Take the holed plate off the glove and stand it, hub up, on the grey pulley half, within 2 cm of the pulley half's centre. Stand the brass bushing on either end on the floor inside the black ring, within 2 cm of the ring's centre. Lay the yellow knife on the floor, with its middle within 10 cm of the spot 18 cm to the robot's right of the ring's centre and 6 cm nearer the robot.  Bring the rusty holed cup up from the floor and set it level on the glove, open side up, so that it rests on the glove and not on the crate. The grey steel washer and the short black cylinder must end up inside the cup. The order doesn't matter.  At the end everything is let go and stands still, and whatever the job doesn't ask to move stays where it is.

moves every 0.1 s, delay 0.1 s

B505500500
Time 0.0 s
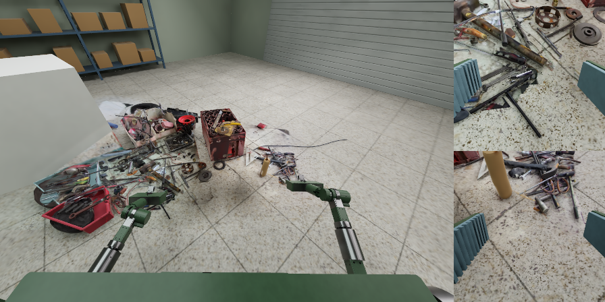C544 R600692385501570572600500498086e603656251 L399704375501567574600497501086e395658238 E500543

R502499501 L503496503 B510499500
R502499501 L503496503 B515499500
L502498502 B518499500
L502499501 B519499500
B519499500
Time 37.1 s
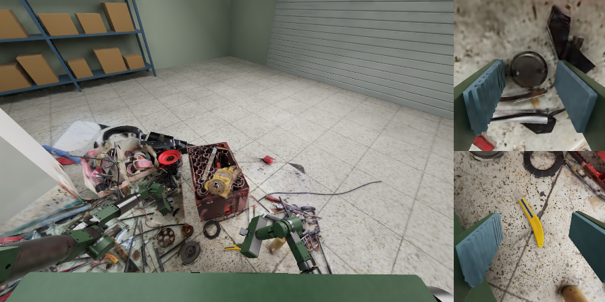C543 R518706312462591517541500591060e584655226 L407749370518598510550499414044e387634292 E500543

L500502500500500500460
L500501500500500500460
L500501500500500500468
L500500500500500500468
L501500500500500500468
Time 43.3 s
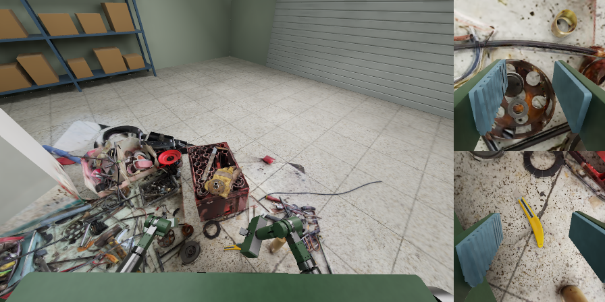C543 R518706312462591517541500591060e584655226 L419740343497595532600499510040e410656236 E500543

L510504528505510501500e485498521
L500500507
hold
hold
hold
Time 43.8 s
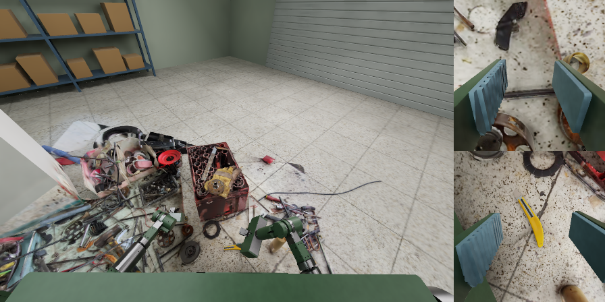C543 R518706312462591517541500591060e584655226 L422741351500593537600500500040e404655245 E500543

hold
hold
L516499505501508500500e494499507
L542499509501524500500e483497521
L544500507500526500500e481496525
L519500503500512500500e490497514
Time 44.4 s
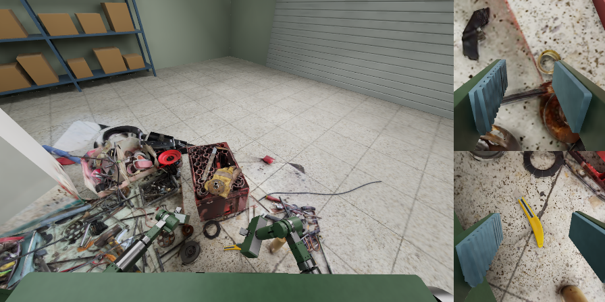C543 R518706312462591517541500591060e584655226 L433741352508593536598500479040e401655248 E500543

L502500501
hold
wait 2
L500506501
L501512504
L501510504
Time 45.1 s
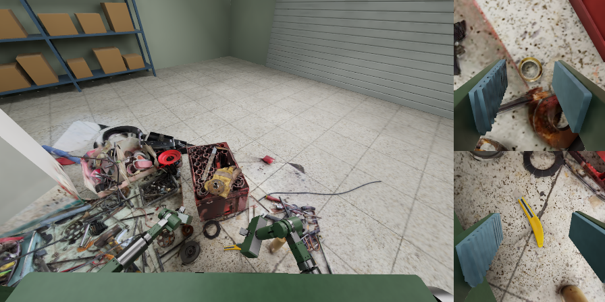C543 R518706312462591517541500591060e584655226 L436743353510593535596500473040e399654252 E500543

L501509502
L500513500
L500511500
L500507501
L500505501
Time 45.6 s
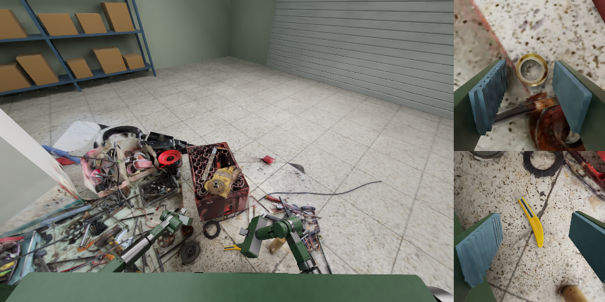C543 R518706312462591517541500591060e584655226 L436749353510593535596500473040e400654254 E500543

L500502500500500500460
L501500500500500500460
L501500501500500500476
L500500501500500500477
L500500500500500500477
L500500500500500500477
L500488500
L500476500
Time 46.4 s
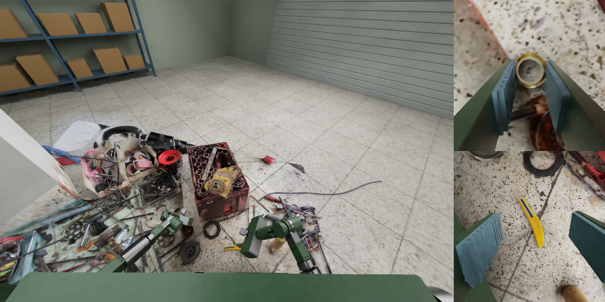C543 R518706312462591517541500591060e584655226 L436749354510593535596500473023e401654253 E500543

L513471485
L526471470
L532473462
L531471463
L531471463
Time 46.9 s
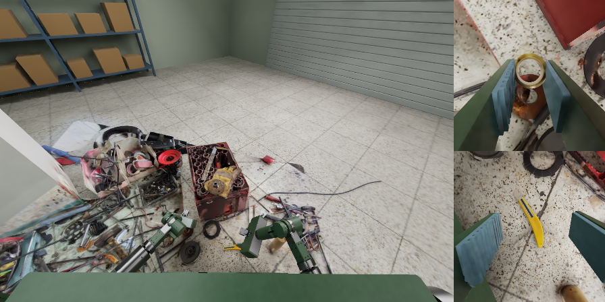C543 R518706312462591517541500591060e584655226 L447731341510593536596500473023e404656241 E500543

L531471463
L518484478
L505497493
hold
hold
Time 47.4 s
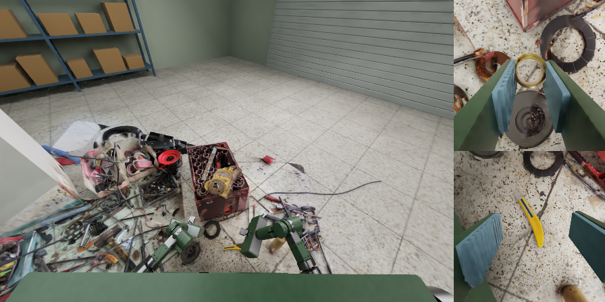C543 R518706312462591517541500591060e584655226 L456724331511593535596500473023e409656232 E500543

hold
L505504502e504500504
L517515505e512500510
L531525508500499500490e520499517
L540530510e526497522
L542529509e527496523
